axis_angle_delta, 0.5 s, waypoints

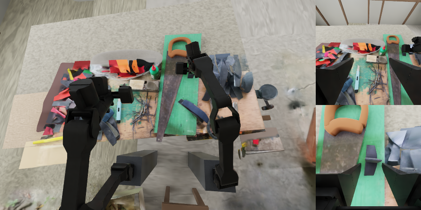R 552 -109 54, 43 -3 -90, -5 -100 1, 51. L 355 234 284, 78 1 -63, 3 -100 2, 85. Camera 144 0 778, 26 11 -96, 4 -99 -10

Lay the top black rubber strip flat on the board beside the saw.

right position: -0.5 0.1 0.2; rotation: -0.04 1.00 0.02 0.5; gripper: 5.2
left position: 0.0 0.0 0.0; rotation: 0.84 -0.47 -0.25 0.1; gripper: 8.5
